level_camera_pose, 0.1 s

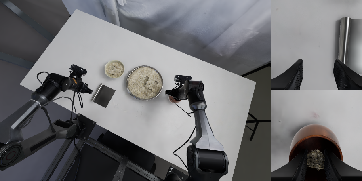R 241 709 163, 3 100 9, 99 -2 -11, 21. L -294 673 210, 2 97 24, 90 9 -43, 37. Camera 786, 0 96 26, 100 0 0
R560677291503600509599498489021 L427668302502597524590509457037

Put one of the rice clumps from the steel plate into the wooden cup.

R560679290502600508599499489014 L427668302502597523590509457038
